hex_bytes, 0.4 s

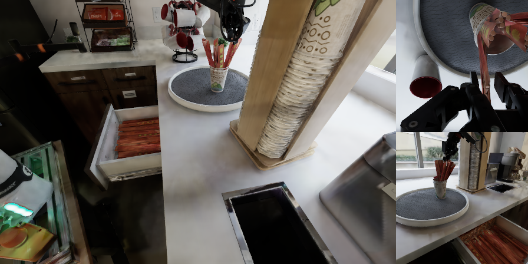R 133 155 679, 20 92 34, -56 -17 81, 24. Camera 416, 1 68 73, 100 -1 0

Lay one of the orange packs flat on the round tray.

7FC7FE839800800800B80
